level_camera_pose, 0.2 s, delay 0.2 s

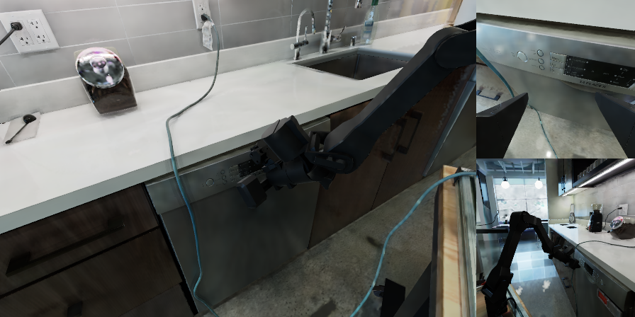R 16 377 448, -55 60 58, 72 -2 69, 86. Camera 297, -4 57 82, 100 8 0
R504594362445560558572498569086

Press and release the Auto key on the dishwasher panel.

R500596365446560558572499569012
